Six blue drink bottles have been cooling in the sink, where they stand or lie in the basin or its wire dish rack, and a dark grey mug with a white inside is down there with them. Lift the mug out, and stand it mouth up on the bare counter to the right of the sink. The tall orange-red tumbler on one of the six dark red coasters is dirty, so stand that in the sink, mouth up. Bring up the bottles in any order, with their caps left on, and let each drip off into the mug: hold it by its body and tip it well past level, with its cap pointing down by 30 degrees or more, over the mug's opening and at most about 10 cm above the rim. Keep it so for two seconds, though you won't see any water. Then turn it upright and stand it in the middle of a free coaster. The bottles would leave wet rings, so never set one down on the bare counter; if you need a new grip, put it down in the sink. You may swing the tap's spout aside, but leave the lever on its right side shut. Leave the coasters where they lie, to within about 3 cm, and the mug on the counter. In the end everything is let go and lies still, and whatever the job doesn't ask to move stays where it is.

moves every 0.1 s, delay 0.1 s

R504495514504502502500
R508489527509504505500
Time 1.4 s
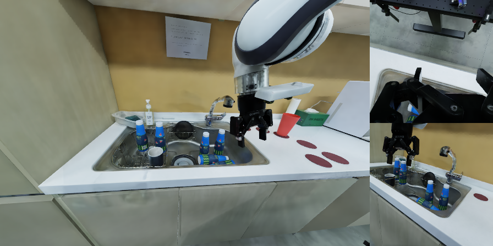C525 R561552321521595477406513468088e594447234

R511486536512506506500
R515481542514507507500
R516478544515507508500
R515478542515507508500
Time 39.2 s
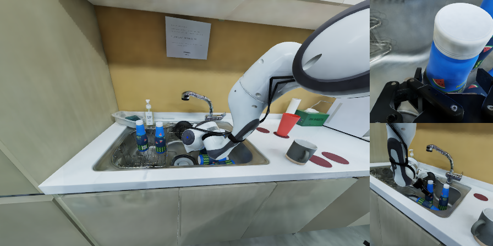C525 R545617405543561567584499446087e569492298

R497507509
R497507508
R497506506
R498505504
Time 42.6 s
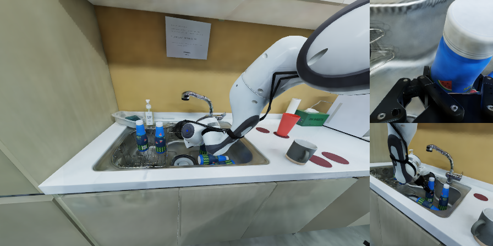C525 R546608407543565562582501442066e572487296

R521455487485509514490
R523460484484509516490
R523464483483509517490
R524465482483509518490
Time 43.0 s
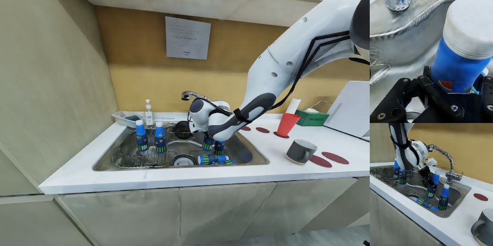C525 R552596405540577549575503434066e580478293

R524465481483509519490
R524465480483508519490
R524466480484507519490
R525467478484507519490
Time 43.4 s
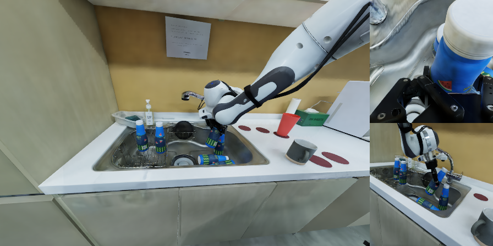C525 R560586400529591531566505425066e591470288

R526468477484507519490
R526469476485507519490
R526469476485506519490
R526469476485506520490
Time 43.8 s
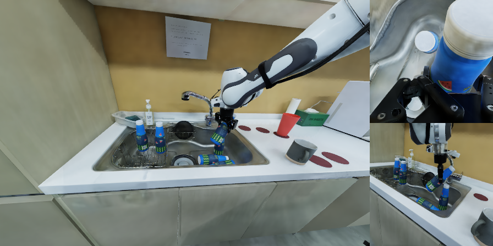C525 R568578395513598515557505418066e599465283

R526469476486506520490
R525470476487506521490
R525470477487506521490
R524470477488505522490
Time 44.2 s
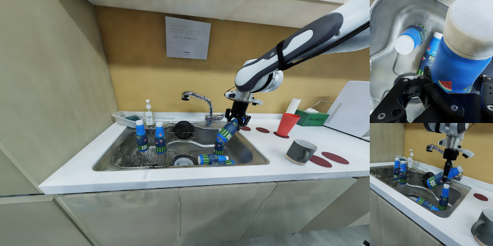C525 R578571387495600500548502412066e606461278

R524470479489505523490
R524469480490505525490
R524469481490505526490
R525468482491505527490
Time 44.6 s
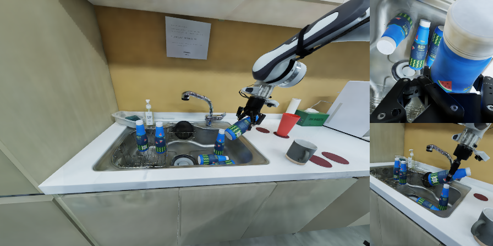C525 R588564378471595487538499408066e612459274

R525468483491505527490
R524469483492505527490
R524469484493505528490
R525471486493505528490
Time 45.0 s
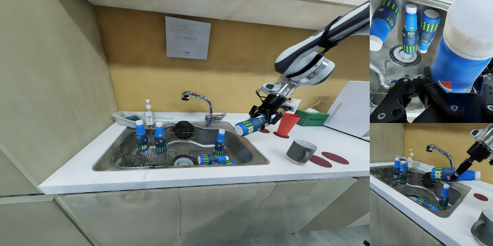C525 R597558371452586481531497405066e618459272

R526472487494505529490
R528473488494506530490
R530474488495506530490
R531473488495507531490
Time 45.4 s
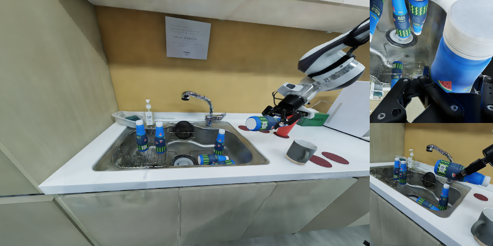C525 R606552362429567478523493403066e627461270

R533473488496507531490
R533473488496507530490
R532474489498506529490
R525477494500504523490
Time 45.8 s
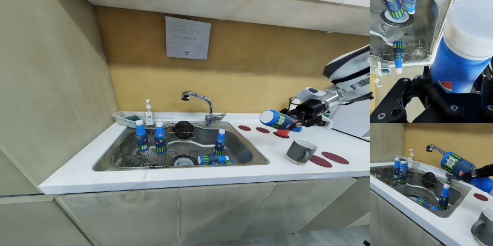C525 R614548356415548480517489402066e635464269

R521479497501503520490
R518480499501503518490
R516480499502502516490
R517481499502502515490
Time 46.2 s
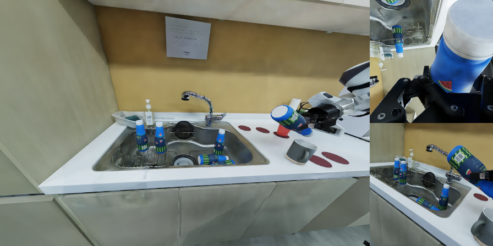C525 R620544352407531483513487402066e642468269

R516483500502502513490
R514484503503501511490
R513485503503501510490
R512485503503501510490
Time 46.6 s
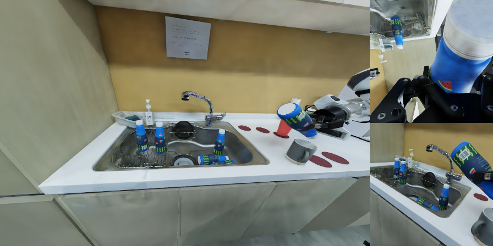C525 R623543350404525485512486402066e644470268

R513485503502502510490
R514484502502502510490
R513485503502502509490
R511486504503501507490
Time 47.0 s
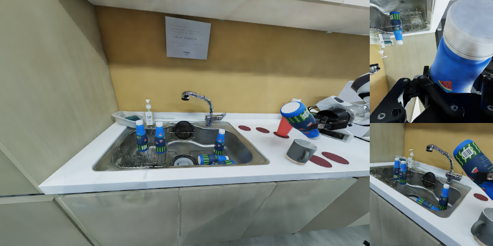C525 R624542349403520486512486402066e646471268

R509487506503500506490
R508488507503500505490
R507488507503500505490
R507488507503500505490
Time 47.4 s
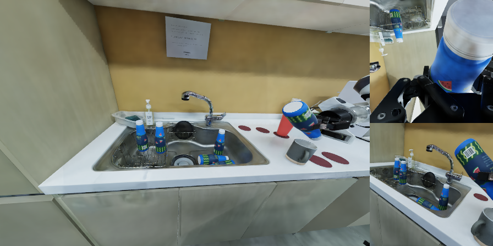C525 R625541349403518486511486402066e647471268

R506490506503500504490
R505494504502500503490
R503497502
hold
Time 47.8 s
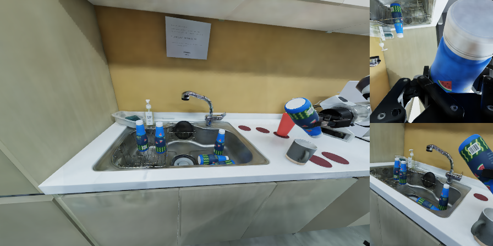C525 R627539350402515487512488401066e648473268

hold
R498499500
R498499499
hold
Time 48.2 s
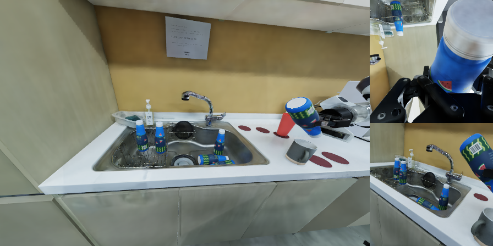C525 R627539350402514487512489401066e649474268

hold
hold
hold
hold
hold
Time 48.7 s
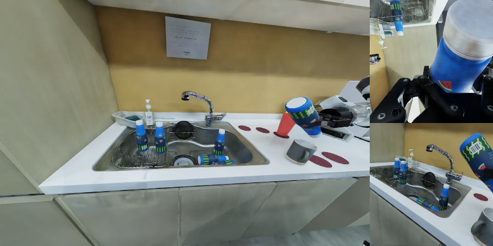C525 R627539350402514487512489401066e649474268

hold
hold
hold
hold
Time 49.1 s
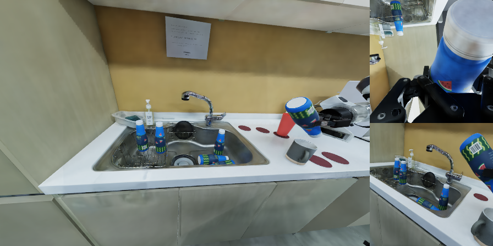C525 R627539350402514487512489401066e649474268

hold
hold
hold
hold
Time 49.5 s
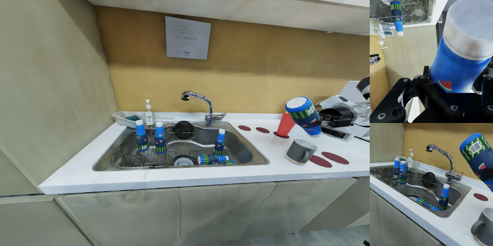C525 R627538350402514487512489401066e649473268

hold
hold
R501502501
R501502501
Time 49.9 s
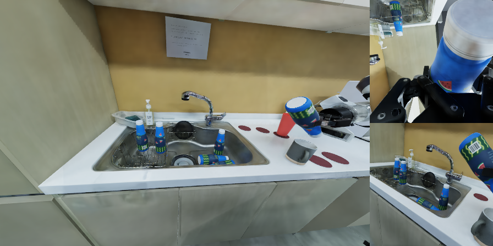C525 R627538350402514486512489401066e648473268

R501502501
R501502501
R501502501
R501502501
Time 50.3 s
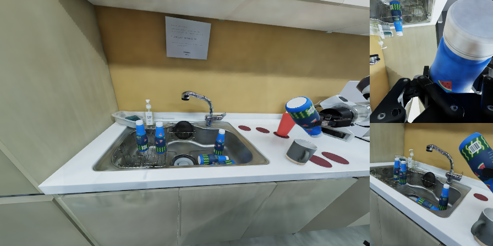C525 R627538350402514487512489401066e648473268

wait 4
R500501501
R500501502500500499490
R505503512501499490490
R509504522501498482490
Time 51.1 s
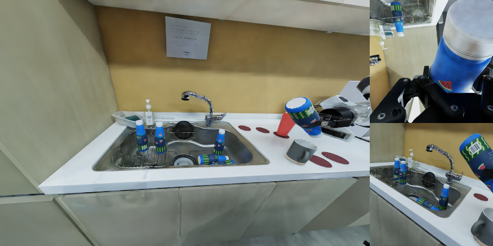C525 R627539351402516488511489401066e648473268

R513504531501497475490
R514502536501496471490
R515501538501496470490
R517502538501497470490
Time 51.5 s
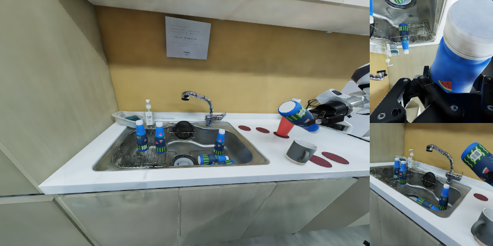C525 R630541358408536486510488401066e645472271

R518503537501497471490
R520505537501498471490
R520505537501498471490
R520505537501498471490
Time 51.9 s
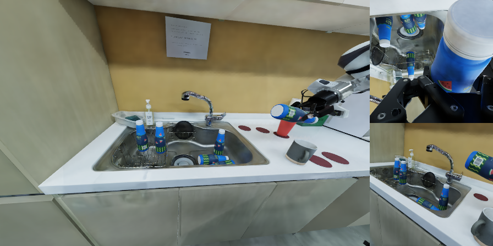C525 R634542368423562485509487401066e640471275

R519505537501498472490
R519504538501499472490
R519505538501499472490
R520505538502499472490
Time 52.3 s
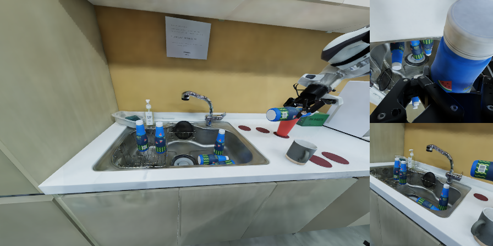C525 R639544378445582485508487401066e634471279

R519506539502499473490
R519507539502500473490
R519509540502500473490
R520510541502500473490
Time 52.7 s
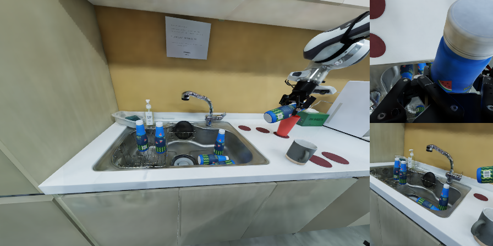C525 R645544389474596487506488401066e628472284

R519512542502500473490
R519513543502500473490
R519514544503500473490
R519515544503500472490
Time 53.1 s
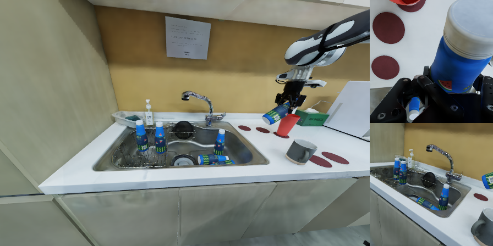C525 R649546397499599489505489401066e623474289

R520515544503500472490
R519515543504500472490
R519515543504500473490
R518516542504500473490
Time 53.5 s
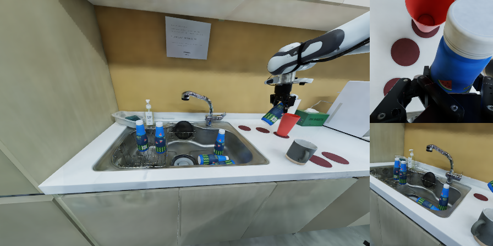C525 R654548408527596492504491400066e617479295

R518516541504500473490
R517516541505500473490
R517517540505499472490
R516517539506499471490
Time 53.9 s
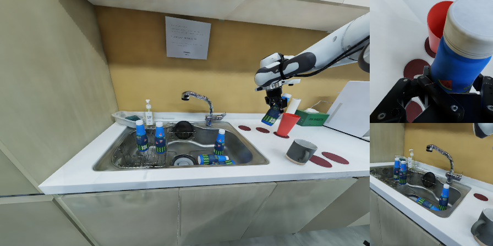C525 R659551417552586496503493400066e611486301

R514525535505499474490
R511530531505499478490
R509532526504500482490
R509529522504500485490
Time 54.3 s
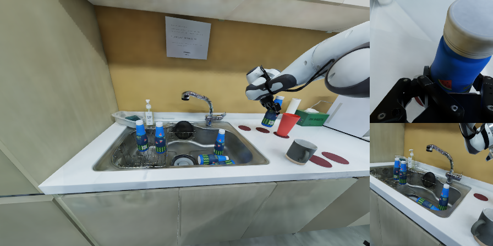C525 R662557425571571500504496400066e607494306

R507522518504500489490
R504518515503500493490
R502516511503500495490
R501514510503500496490
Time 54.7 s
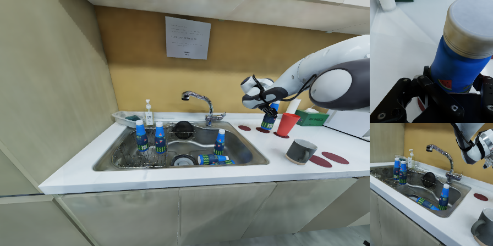C525 R664563428577564501504497400066e605501309

R500512508502500497490
R500513507502500497490
R500513507
R500512507502500498490
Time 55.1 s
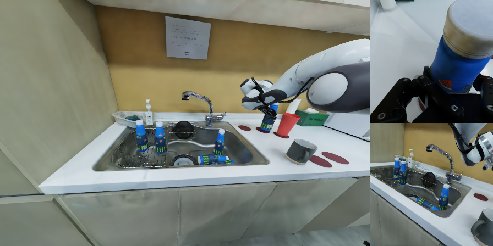C525 R664565428577564501503498400066e605502309

R499513507
R499514507
R499513506
R500511506
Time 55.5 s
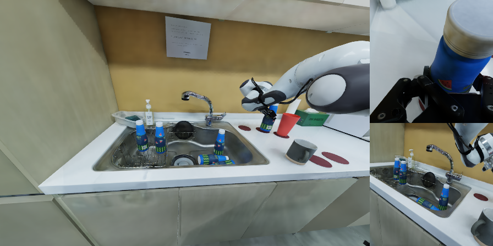C525 R664567428577564501504498400066e605503309

R500509506
R500508506
R500507506
R500507506
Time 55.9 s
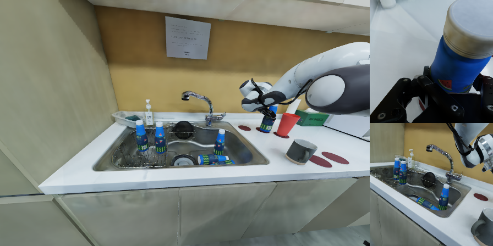C525 R664567428577564502503498400066e605503309

R500507506
R500505505
R499504503
R498504502
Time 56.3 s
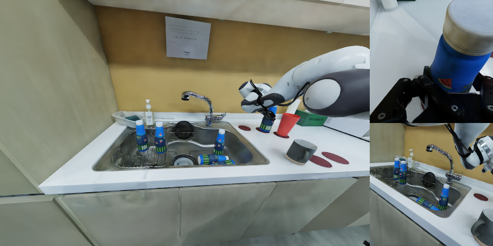C525 R665568429579562502504499400066e605505310

R497504501
R497504500
R498504499
R498504499
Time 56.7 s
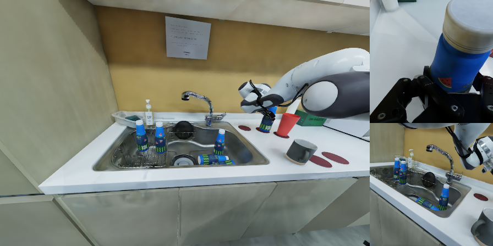C525 R665568430579561503504500400066e605506310

R498504499
R498504499500500501522
R497504499500500501522
R498504499500500501522
R499502498499500501514
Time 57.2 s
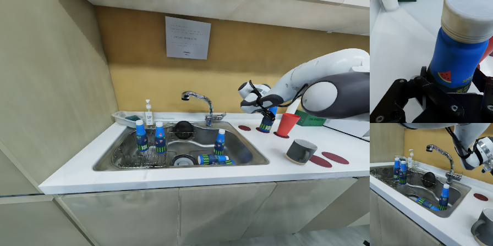C525 R664570430579562503504500400082e604506310

R488491497499500501505
R476480496
R467475494499499501500
R458474489
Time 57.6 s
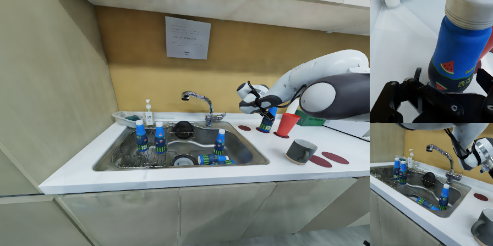C525 R661569431579562504505501400088e603506310

R455476482498499501500
R457480477
R457485472497499501500
R458487469497498500500
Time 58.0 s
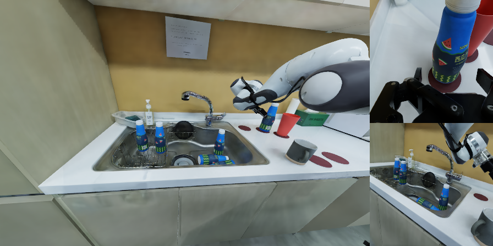C525 R647564431578562507508502400088e598501309

R461489468498498500500
R461490467498496500500
R460490467499495500500
R463491469499494499500
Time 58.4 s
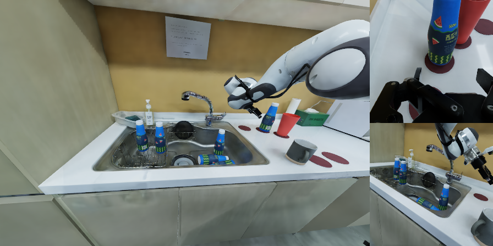C525 R634564427577563509510501401088e593493305

R462492469500494499500
R461493470500493499500
R464494471500493499500
R463495473500493499500
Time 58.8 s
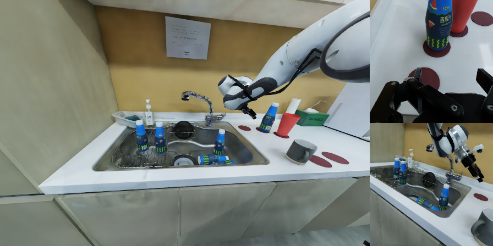C525 R619564421576564514516502401088e589484300

R463496474501492499500
R464497476501492499500
R463499477501492499500
R462500478501492499500
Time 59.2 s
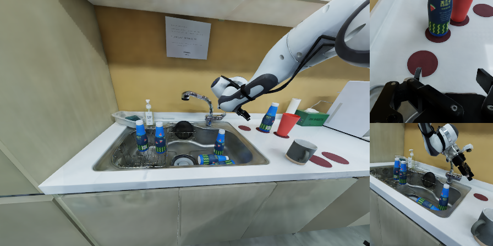C525 R607565417575564519522503402088e586480296

R464501480502492499500
R464504481502492498500
R464507482501492498500
R468507484501493498500
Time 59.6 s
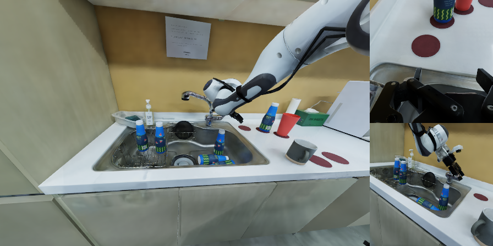C525 R594569414573564525529504404088e582478294

R468511485501493498500
R469514487501493498500
R472516489500494497500
R473522490500494497500
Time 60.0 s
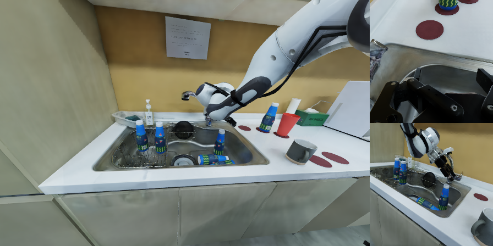C525 R582574411572563529534505406088e579478293

R474527492499495496500
R477528493499495496500
R478531494499495496500
R478531496499496496500
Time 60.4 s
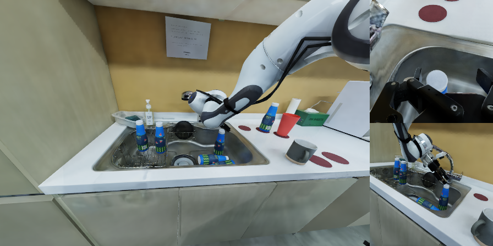C525 R573583407571562532539503408088e574482294

R479529498499496497500
R482526501499496497500
R486521502499497497500
R490517503500498497500
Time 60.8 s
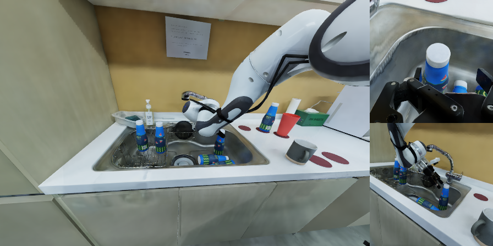C525 R566593405571562533542500409088e571487296

R492512503500498497500
R494509503500498497500
R496505503500498497500
R497503503500499497500
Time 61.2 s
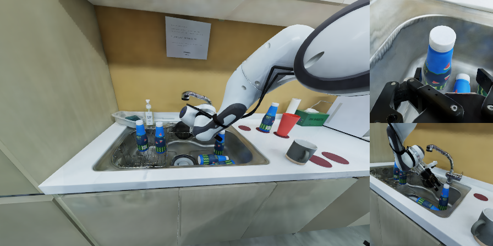C525 R563599404571562534544499410088e568491297

R497502503500499497500
R498501503500499497500
R499501502500499497500
R499501501500499497500
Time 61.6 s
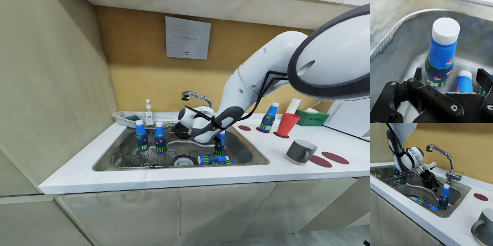C525 R561602405571562534544499410087e567493298

R501498501500499497500
R501496502501499497500
R502494502501500497500
R503494502501500497500
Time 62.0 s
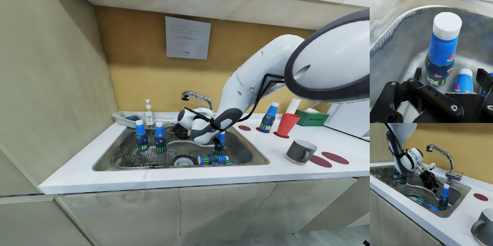C525 R561603405571562534545498410087e567494298

R503494502501500497500
R503494501501500497500
R503494501
R502496500
R501497500
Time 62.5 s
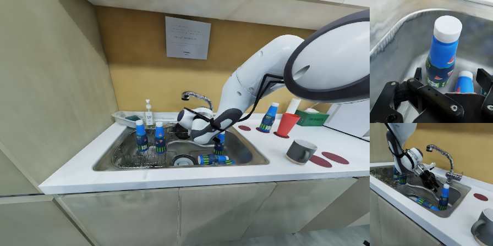C525 R561602405572560535545498411087e567494298

hold
hold
hold
hold
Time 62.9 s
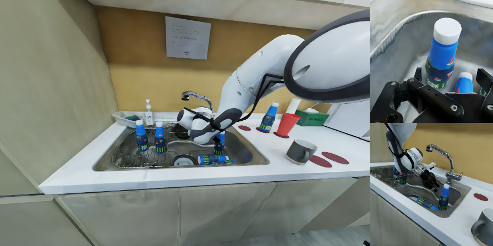C525 R561601405572559535545498410087e567495299

R509510505
R519521511499499500500
R526528515
R530533519
R529533520
R524529519
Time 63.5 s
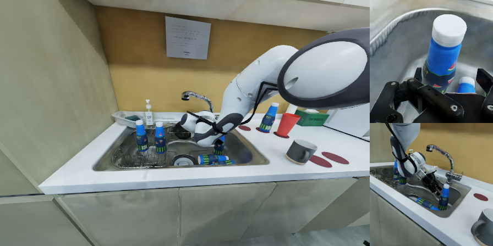C525 R570608408574559534544496410087e569499301

R519523516
R512517514500498502500
R509514512500498502500
R508512511500498502500
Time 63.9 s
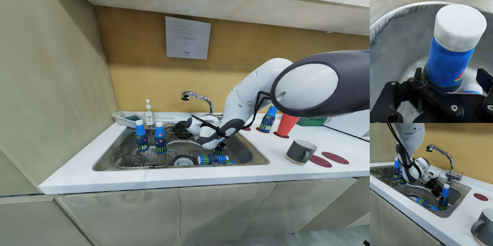C525 R575614411574559534544496410087e570503303

R508511510500498502500
R508510510500498502500
R508510510500498502500
R508510509500498502500
